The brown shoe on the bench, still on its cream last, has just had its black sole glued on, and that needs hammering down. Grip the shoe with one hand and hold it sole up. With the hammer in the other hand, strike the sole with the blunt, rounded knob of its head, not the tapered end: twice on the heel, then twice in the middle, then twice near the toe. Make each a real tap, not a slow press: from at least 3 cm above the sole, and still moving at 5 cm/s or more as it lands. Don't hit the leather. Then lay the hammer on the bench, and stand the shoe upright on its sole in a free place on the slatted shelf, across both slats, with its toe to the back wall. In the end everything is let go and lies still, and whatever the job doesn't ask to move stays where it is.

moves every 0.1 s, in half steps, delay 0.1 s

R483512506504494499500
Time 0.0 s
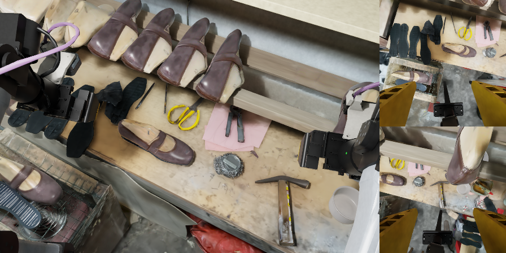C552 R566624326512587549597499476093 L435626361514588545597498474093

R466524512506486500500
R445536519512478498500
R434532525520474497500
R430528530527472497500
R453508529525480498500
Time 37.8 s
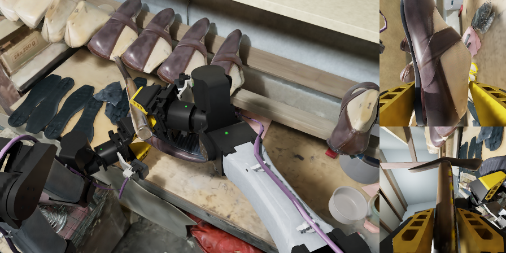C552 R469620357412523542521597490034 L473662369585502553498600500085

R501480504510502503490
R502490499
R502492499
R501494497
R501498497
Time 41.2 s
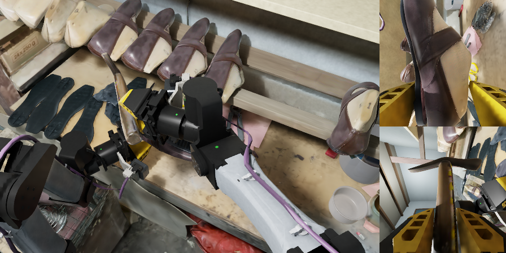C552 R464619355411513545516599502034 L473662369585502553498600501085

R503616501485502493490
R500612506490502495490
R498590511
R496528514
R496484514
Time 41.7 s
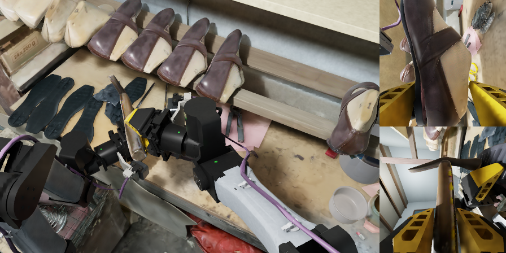C552 R465632353412517544518598498034 L473662369585502553498600500085

R509450501493506498490
R521422486495510498490
R542438462495518498490
R558462446493522498490
R559494450490524497490
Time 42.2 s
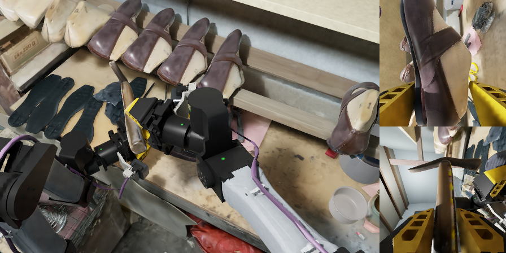C552 R469618350414514549516599500034 L473662369585502553498600501085

R554558460483524493490
R548606475476524491490
R546632480476524491490
R533632493480518492490
R522612501490514497490
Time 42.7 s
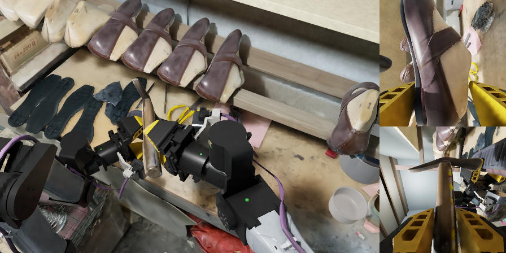C552 R478625339420517558517598494034 L473662369585502553498600501085

R510572511500510500490
R507516514498508501490
R507474514493508498490
R507440514490508497490
R506410513492506496490
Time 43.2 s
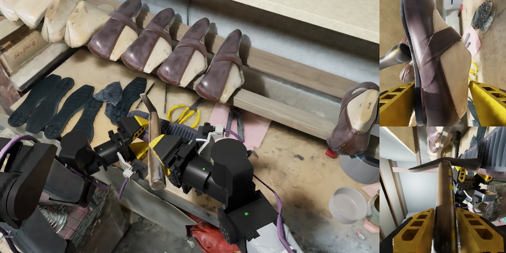C552 R480630338422516560516598495034 L473662369585502553497600501085

R505464509495504498490
R506538504492504496490
R505590507485504493490
R504618511485504493490
R503610514490504495490
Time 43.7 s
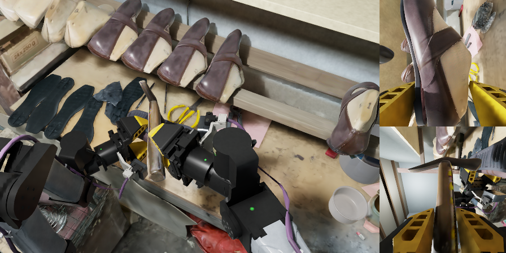C552 R480624338422516561516599495034 L474662369585501553498600502085

R501586515
R500520517
R500478517495504498490
R510446509492508496490
R522420501493512498490
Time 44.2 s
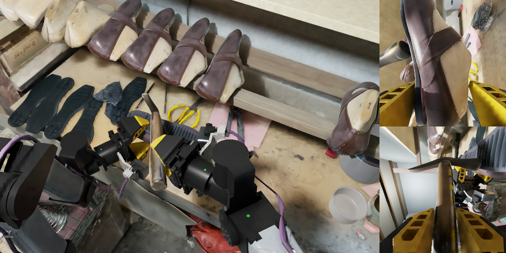C552 R480629338422516561516599495034 L473662369585502553497600501085

R544440481493522498490
R563474463490530497490
R553510475485526494490
R545560489482526491490
R537606498478524491490
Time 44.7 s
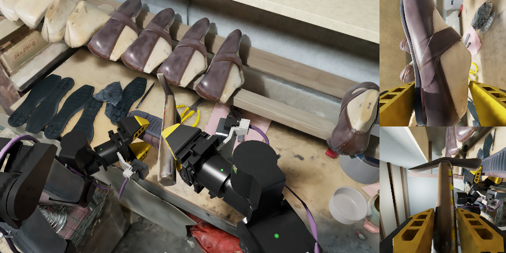C552 R488612331429509570512599500034 L473662369585502553498600500085

R537626498476524491490
R528628501481518494490
R517612507488512496490
R508588510493508498490
R503518514497506499490
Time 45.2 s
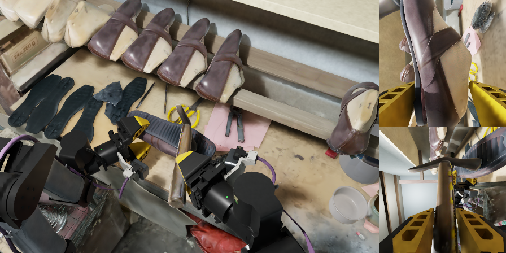C552 R493630328436516575515599492034 L473662369585502553497600500085

R503478514490506497490
R503442514488504496490
R503414514490504495490
R502472512492504496490
R500554513487504494490
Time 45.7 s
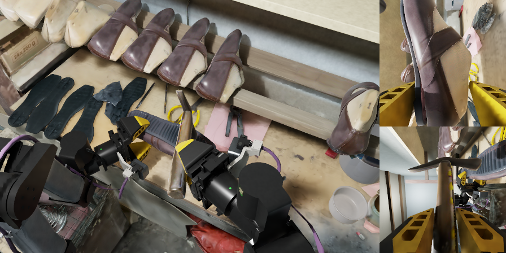C552 R493617328436512576513599495034 L474662369585501552498600501085

R501606515482504491490
R501624515482504491490
R500604513492504496490
R500570513
R500520513
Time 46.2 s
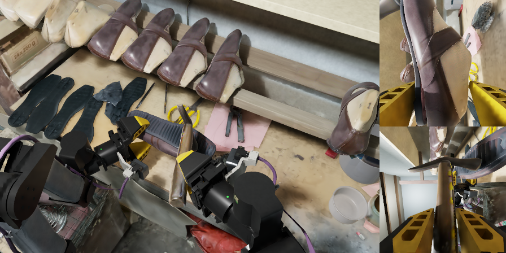C552 R494630328437516576514599491034 L473662370585502553497600501085

R498480513490502495490
R505448507488504496490 L503500497
R510422503490506497490
R527430493492514496490
R540456486487522494490
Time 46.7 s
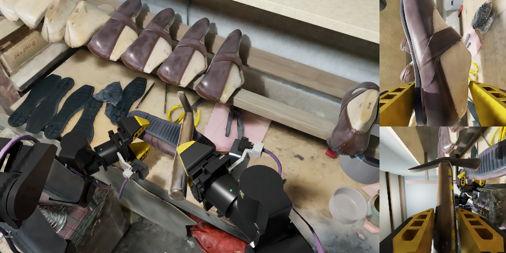C552 R494618328437512577513599495034 L474662369585502553498600501085

R535496490483520493490
R523520498483514493490
R510532509483508493490
R505534513485506493490
R503526514487506494490
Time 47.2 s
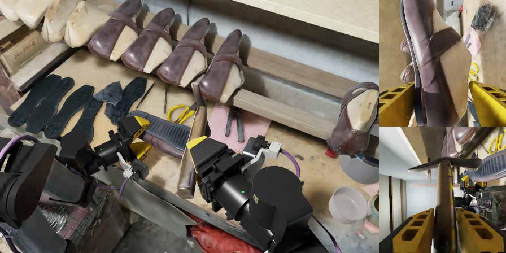C552 R499612325442513580513599493034 L474662369585502553498600501085

R503520514490504495490
R500516513492504496490
R501508508
R501498504
R501494502
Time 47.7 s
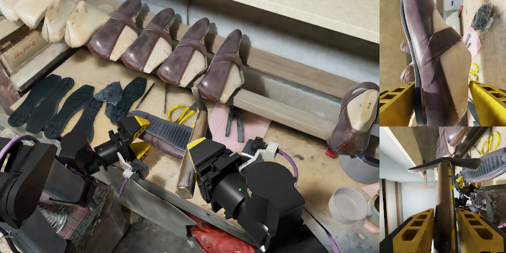C552 R499615326444519581515598487034 L474662369585502553498600501085

R501494502
hold
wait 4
R510512499499498492490 L498502501491498499490
R522526497497498486490 L496504499485494499490
R540550493497496472490 L493508498472492499490
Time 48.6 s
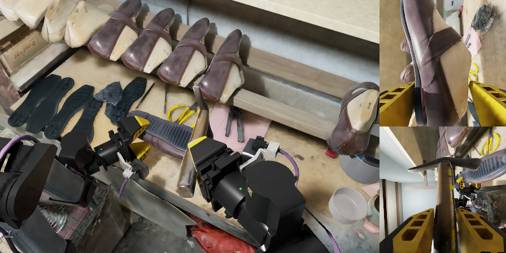C552 R500615327446519582515598487034 L474662369585502553498600500085

R548568486493490462490 L489512498461488499490
R537572479493486462490 L489518498460488499490
R533582474491480461490 L489530498453486499490
R530594471488478460490 L489538498448486501490
R526594472487478462490 L489534498451486500490
